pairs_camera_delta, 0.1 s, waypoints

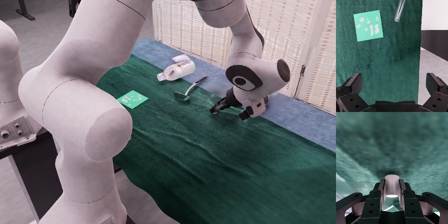R 181 -14 1086, -46 32 83, -74 39 -55, 17. L -265 -307 1012, -1 83 55, -74 37 -56, 85. Camera 639, 0 -82 -57

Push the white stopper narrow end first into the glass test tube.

R: position x=-8 y=-13 z=-3 rotation rx=-17.7 ry=+9.1 rz=-13.1 grip=-17
